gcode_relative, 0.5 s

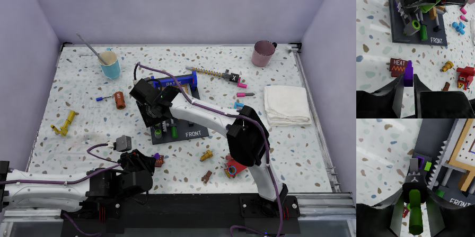R 297 96 93, 44 24 -86, 45 -89 -1, 36. L 143 103 89, 85 -27 -46, 3 -84 55, 15. Camera -168 10 949, 48 0 -88, -1 -100 0

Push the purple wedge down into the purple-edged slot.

T1 G91 G1 X0.7 Y-2.1 Z3.1 A0.1 B0.0 C-2.8 S0.0
T2 G91 G1 X0.0 Y0.0 Z0.0 A0.0 B0.0 C0.0 S0.0
